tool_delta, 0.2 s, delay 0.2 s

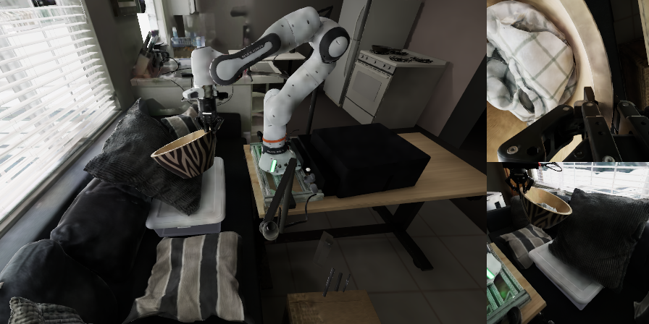R -142 492 865, 4 98 -19, 96 -9 -27, 15. Camera 1078, 0 59 81, 100 0 0

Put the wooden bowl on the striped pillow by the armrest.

R560489490506514526485
